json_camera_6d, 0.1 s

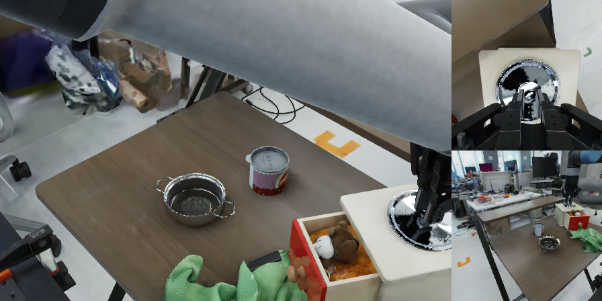R 260 70 683, 0 77 64, 22 62 -75, 16. Camera 634, 0 -77 -64
{"arm": {"position": [0.260, 0.070, 0.683], "rotation": [0.975, -0.140, 0.171, 0.222, 0.623, -0.750], "gripper": 0.016}}

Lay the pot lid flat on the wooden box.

{"arm": {"position": [0.258, 0.074, 0.687], "rotation": [0.975, -0.138, 0.173, 0.222, 0.619, -0.754], "gripper": 0.056}}
